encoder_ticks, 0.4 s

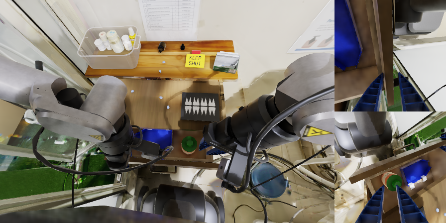R joints -98 -76 99 -136 80 -43 -3, 210 -77 -2, -16 40 -90, 28 90 35, 24. L joints -93 64 -100 -135 -86 -70 -88, 159 176 -51, -28 9 -96, -96 -4 27, 28. Camera 135 -10 444, 39 13 -91, 10 -99 -9
934,1178,3173,498,2953,1561,2013,24,988,2782,909,507,1064,1254,1044,28

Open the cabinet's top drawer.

910,1262,3121,561,2907,1443,1995,24,1004,2777,898,443,1048,1268,988,28
